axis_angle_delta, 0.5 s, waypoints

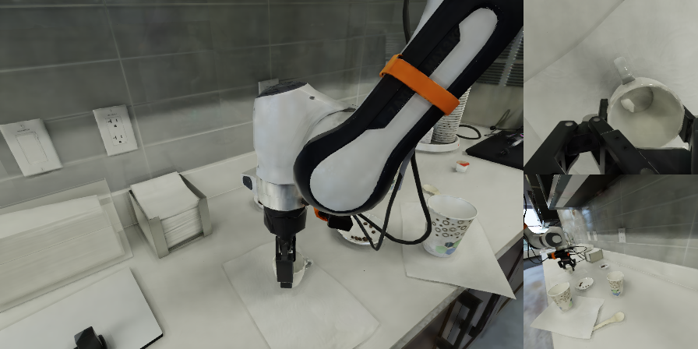R 491 262 41, -1 -1 -100, -68 74 0, 63. Camera 221 532 456, 68 -56 -47, -66 -75 -5

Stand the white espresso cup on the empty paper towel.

position: 0.3 0.1 -0.1; rotation: 0.75 -0.63 0.23 0.6; gripper: 2.3
